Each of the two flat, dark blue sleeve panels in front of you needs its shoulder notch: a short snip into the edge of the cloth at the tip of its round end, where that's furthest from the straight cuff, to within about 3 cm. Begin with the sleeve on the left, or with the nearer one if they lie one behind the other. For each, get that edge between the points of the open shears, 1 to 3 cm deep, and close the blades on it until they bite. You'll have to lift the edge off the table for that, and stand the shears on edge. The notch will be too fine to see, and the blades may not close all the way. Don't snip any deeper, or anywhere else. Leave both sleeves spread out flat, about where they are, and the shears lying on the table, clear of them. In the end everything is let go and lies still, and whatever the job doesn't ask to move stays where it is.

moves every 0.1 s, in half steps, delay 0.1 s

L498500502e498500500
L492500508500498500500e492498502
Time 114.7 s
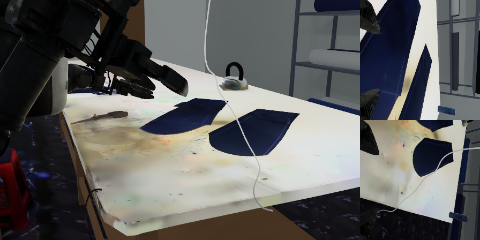C515 R500537435558556558570500429093e408551410 L479575632595529510511499401093e353566569

L482498516500494500500e480494506
L469498527500490500500e470490509
L461496533500490500500e462486513
L455496539500488502500e454480517
L449492543500486502500e448476521
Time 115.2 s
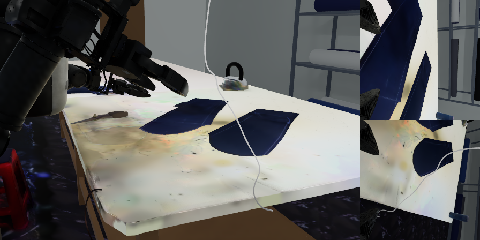C515 R500537435558556558570500429093e408551410 L472574638594528518519498402093e346562572

L443490545500484502500e442470521
L439488547498482502500e438464523
L439484545498482504500e435456527
L439480543498482504500e435450531
L439478539498484506500e435444533
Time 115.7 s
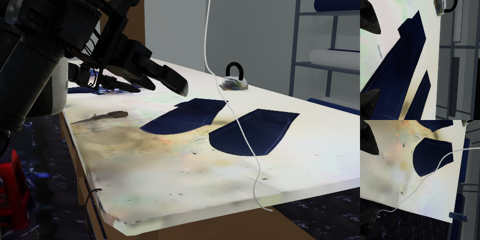C515 R500537435558556558570500429093e408551410 L460571648591530530533495406093e333554577

L441480533496484508500e439438535
L445478529494484508500e443434537
L452480521492484510500e447428537
L456484515492484512500e453424541
L462488503492486514500e461422541
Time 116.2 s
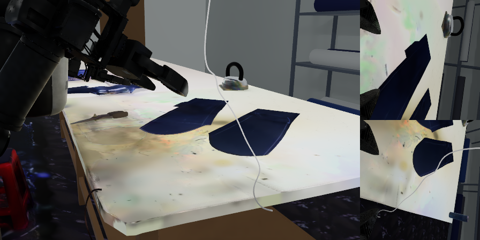C515 R500537435558556558570500429093e408551410 L446566655583538541548490413093e319539587

L464496495488488516500e469422541
L468502485486488518500e477422544
L470508479486488520500e483422544
L473514467486492522500e491424544
L471520461483492526500e499428544
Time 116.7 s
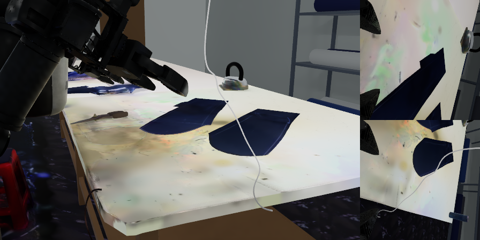C515 R500537435558556558570500429093e408551410 L437567652570555545561486422093e313520597

L469526455483492528500e505434544
L469526449483496528500e511440542
L467530443483496528500e513444538
L465528443483496528500e517450536
L463528439483498528500e519458534
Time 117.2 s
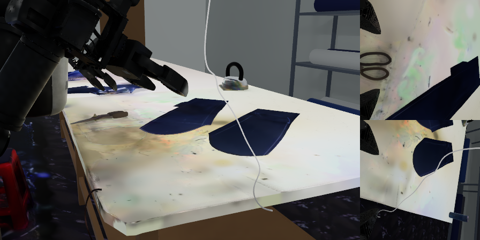C515 R500537435558556558570500429093e408551410 L427575637548580536570490429093e315503608

L463524445487500528500e521464530
L463520447487500526500e521470528
L467516451489500524500e519474524
L469512459492502520500e518480520
L475510465492502516500e514484514
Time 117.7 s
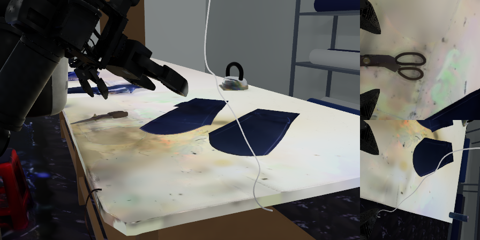C515 R500537435558556558570500429093e408551410 L418581624529592527572498431093e320496615

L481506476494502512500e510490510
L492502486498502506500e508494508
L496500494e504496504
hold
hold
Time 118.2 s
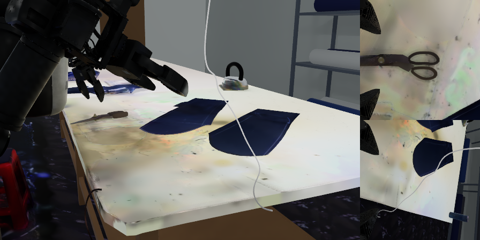C515 R500537435558556558570500429093e408551410 L415582621524594524572500431093e321494617

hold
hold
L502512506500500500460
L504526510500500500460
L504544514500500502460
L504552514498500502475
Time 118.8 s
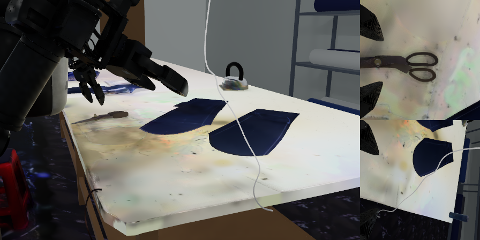C515 R500537435558556558570500429093e408551410 L416586624524594526572500430056e323495619

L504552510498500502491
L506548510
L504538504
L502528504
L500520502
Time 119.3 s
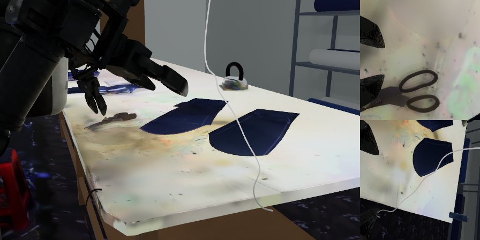C515 R500537435558556558570500429093e408551410 L418595626524594525572500431048e328496623

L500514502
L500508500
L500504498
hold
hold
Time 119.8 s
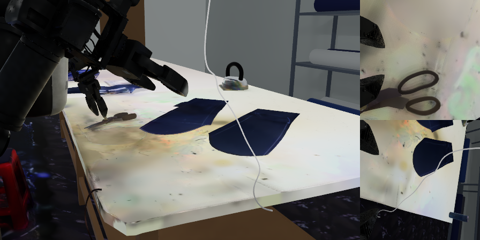C515 R500537435558556558570500429093e408551410 L418597626524594525572500430048e329496624

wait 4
L500486500
L500472500
L510458496500496498500
L520452490500492498500
L537466473500484498500
L551484459502478498500
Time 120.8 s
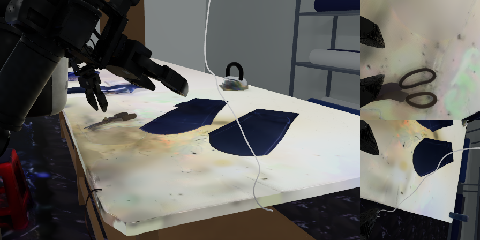C515 R500537435558556558570500429093e408551410 L420590625522594526576501435048e330496624

L549502447498480500500
L543510449498484500500
L531518465500490500500
L517526474498496500500
L502530488
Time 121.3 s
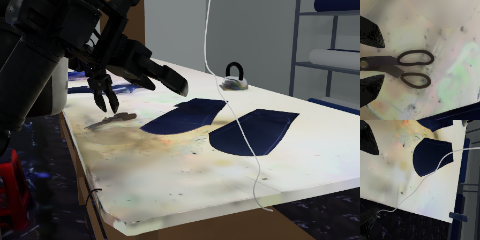C515 R500537435558556558570500429093e408551410 L431591615519594529585500448048e347499633

L500528496
L498524500
L498518500
L498512500
L500510500
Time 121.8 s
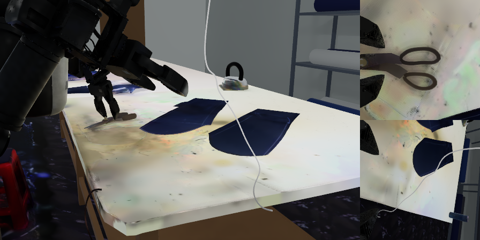C515 R500537435558556558570500429093e408551410 L431597614518594529585500448048e351500635

L500506500
hold
hold
hold
L498498500500500500460
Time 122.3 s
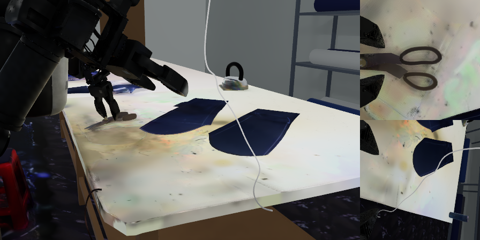C515 R500537435558556558570500429093e408551410 L431597614518594529585500448048e352500635

L498496500500500500460
L496498502500498502461
L494502500500498502477
L494486500500500502477
L494470500500500502477
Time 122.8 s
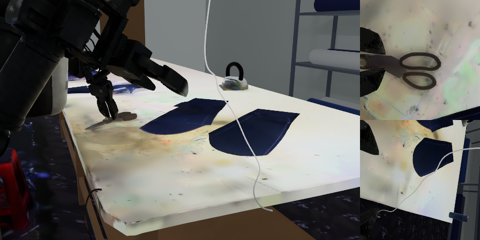C515 R500537435558556558570500429093e408551410 L431596614518594529585500448024e352500635

L510452490500510500490
L530442481500520496490
L541460463500532494490
L547482451502542496490
L547492441502546498490
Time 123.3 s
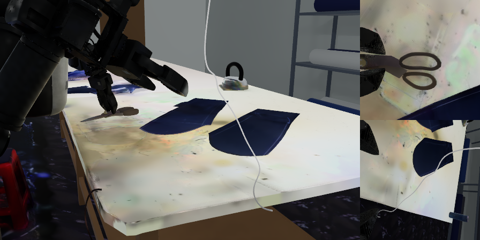C515 R500537435558556558570500429093e408551410 L435589606522595524572501430024e353499635

L549490445502546496490
L547490445500546496490
L547492445500546496490
L547492443500546496490
L545492443502546496490
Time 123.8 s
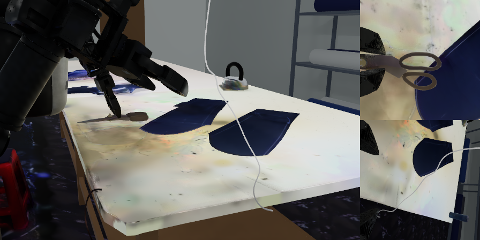C515 R500537435558556558570500429093e408551410 L444589590530595512537500407024e367499638

L543490443502546496490
L541492441500546498490
L541492441500546496490
L541490441502546496490
L539490439502546498490
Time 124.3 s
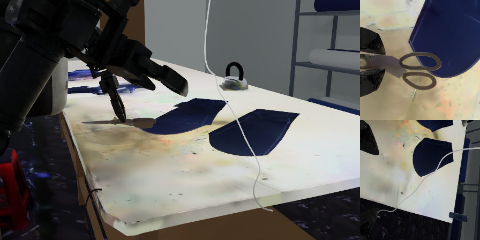C515 R500537435558556558570500429093e408551410 L452589575532595498496500400024e384497638

L539490439500546496490
L537490439500546496490
L535492437500546496490
L535492435500546496490
L533492437500544498490
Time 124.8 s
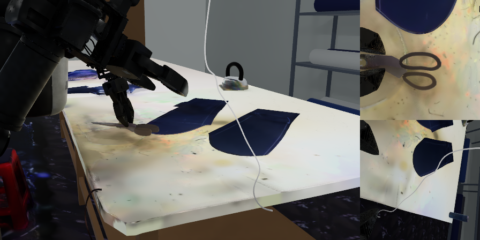C515 R500537435558556558570500429093e408551410 L458589558529594484455499411024e403495633

L531496441500542496490
L531502445500538496490
L519524464500522498490
L512542484500508498490
L502536496
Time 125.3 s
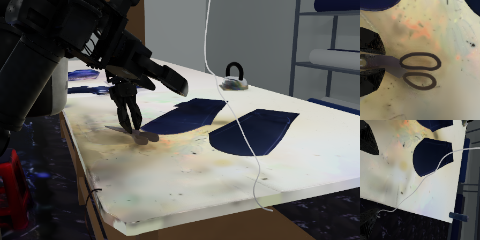C515 R500537435558556558570500429093e408551410 L464594548526594478433500425024e416494627

L498522496
L504506496
L504500498
hold
hold
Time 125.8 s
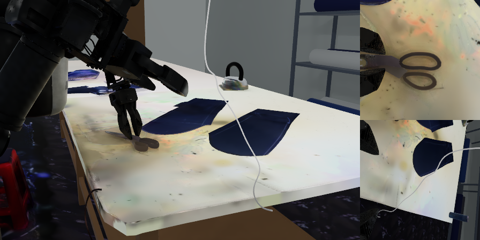C515 R500537435558556558570500429093e408551410 L463596548525594477433500426024e417497626

L502500500500500500519
L502498500500500500519
L502486500500500500517
L500476500500500500508
L506452502
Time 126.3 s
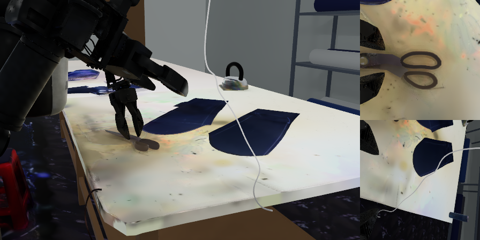C515 R500537435558556558570500429093e408551410 L463596548524594477433499426041e416496626

L506436504
L507424528498504490500
L505424552496508486500
L502436574496510484500
L502448582496512480500
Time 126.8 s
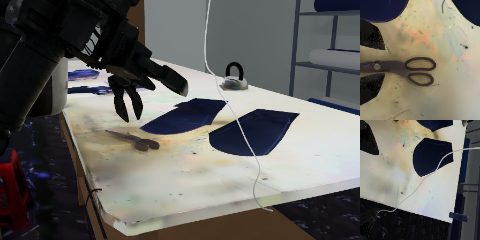C515 R500537435558556558570500429093e408551410 L463581554528593474430501429042e405489631

L496460588496512480500
L494466590494512482500
L494472590494510482500
L494478590494510482500
L490488578494508486500
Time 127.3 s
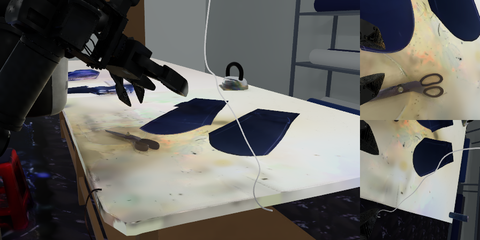C515 R500537435558556558570500429093e408551410 L462572579540585465421513440042e371492638

L489494566496506488500
L493498548496504492500
L493500536496502494500
L498500520
L498502510
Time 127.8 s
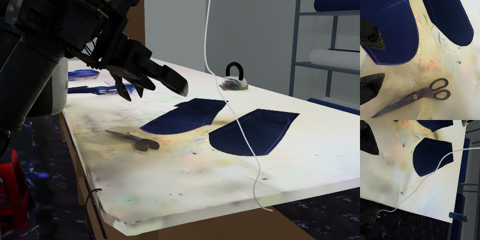C515 R500537435558556558570500429093e408551409 L461571590545580461419517444042e354496636

hold
hold
R502500500e500498498
R506498500496498500500e504492490
R510494498492496500500e508484480
R516492500490494500500e513476470
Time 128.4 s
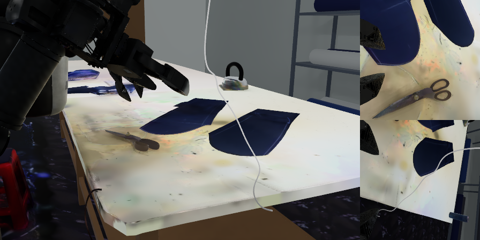C515 R501536435558558558571498430093e409549407 L461571590545580461419517443042e353497636

R520490502486492500500e517466462
R524488507482488500500e521458456
R530486511480486500500e527448453
R534486515478486500500e533440449
R534486523478484500500e537432451
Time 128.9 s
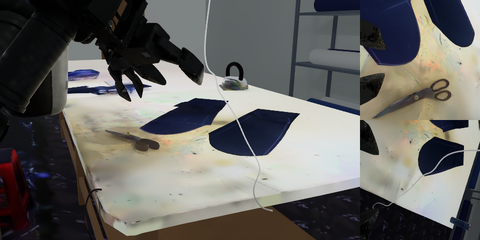C515 R508532437553566553578487438093e416537396 L461571590545580461419517443042e353497636

R535486531476480499500e545422453
R537488537474478499500e553414457
R537492549474478501500e561406463
R533498559474478501500e569400471
R529502569472476501500e574398484
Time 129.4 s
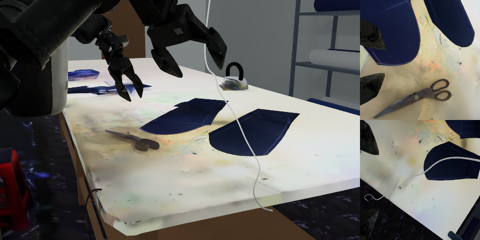C515 R517529446545575548587476456093e428518387 L461571590545580461419517443042e353497636

R524508577472474503500e582396498
R518518586474472505500e586394512
R510528594474472505500e587398526
R502534598476472505500e591404542
R490542602476472507500e591410556
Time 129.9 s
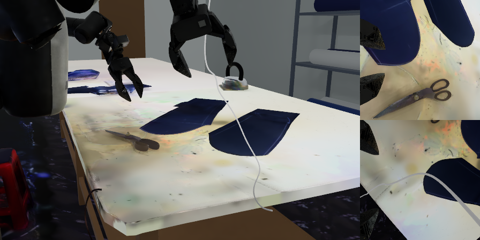C515 R522533468533587538594471484093e449492389 L461571590545580461419517443042e353497636

R480552604476474509500e593416572
R470556603478474508500e588424584
R460564603480474508500e582438594
R446570597480476510500e576448604
R436574591480476510500e570458611
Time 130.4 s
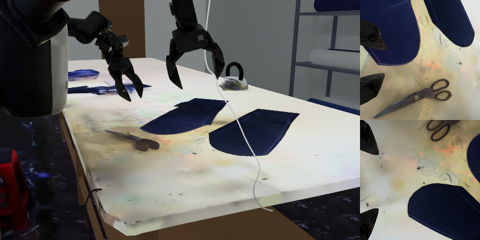C515 R515546495520594527597477512093e471473409 L461571590545580461419517443042e353497636

R430574585480476510500e562470615
R422574576482478510500e552480617
R419572568484480510500e542490615
R417570558484482508500e534498613
R415566550486482508500e526504609
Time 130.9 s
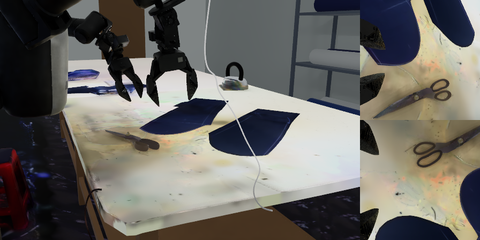C515 R496564515508599514594488533093e484466438 L461571590545580461419517443042e353497636

R415560542486484508500e516508600
R421554534488486506500e510510594
R425548528490486504500e504512584
R434540521490488504500e500514572
R442534515492492504500e499514560
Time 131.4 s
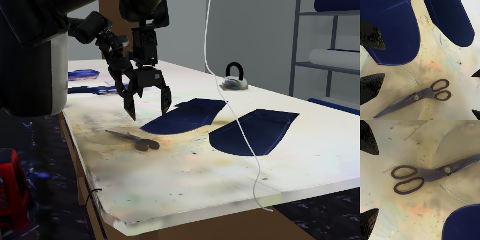C515 R476578525502600504589496546093e488468461 L461571590545580461419517443042e353497636

R454526511494494504500e497510546
R466518507496494502500e497508532
R482512504e498506518
R492506502e500502508
hold
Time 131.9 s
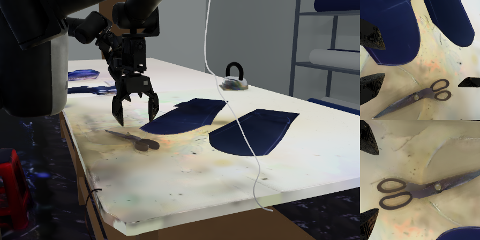C515 R467583527501600500586499551093e488470471 L461571590545580461419517443042e353497636

hold
hold
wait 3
R498506500500500500460
R496512500500500500460
R494522498500500502460
